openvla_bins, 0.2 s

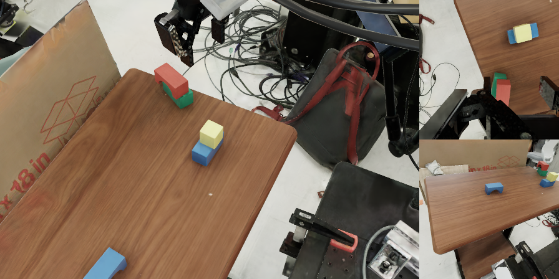R -10 -134 755, 4 57 82, -71 60 -38, 60. Camera 707, 0 -60 -80

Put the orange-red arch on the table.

119 125 142 126 129 132 174
